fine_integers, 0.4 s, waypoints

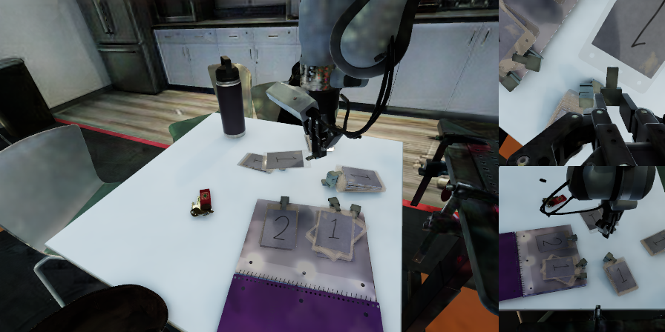R 478 25 119, -6 -3 -100, 74 -67 -2, 20. Camera 403 541 467, 37 -70 -61, -91 -42 -7
47810,2537,11856,28634,12795,-1008,2014

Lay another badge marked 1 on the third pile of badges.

57626,-2783,5607,30892,6815,-1264,0
